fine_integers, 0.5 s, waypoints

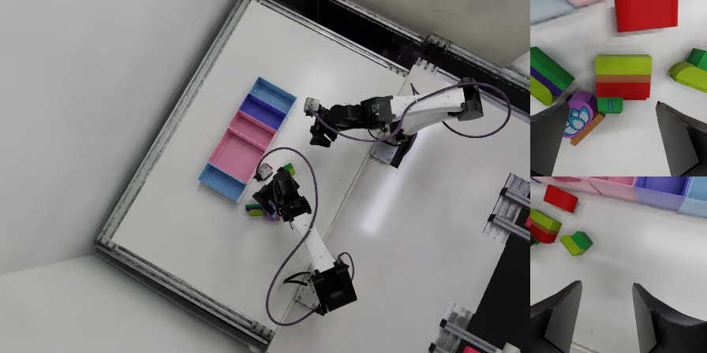R 264 -120 182, 62 34 -71, 22 -94 -26, 53. L 288 107 82, 50 -11 -86, -25 -97 -3, 88. Camera 276 203 1336, 6 -10 -99, -88 -48 0
26431,-12050,18225,-26286,-1686,-9921,5302,28757,10743,8244,29623,-3947,8185,8840

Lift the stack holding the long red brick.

26139,-9887,20393,-25721,-1481,-10388,5200,29194,9944,9078,29456,-3806,8290,8840
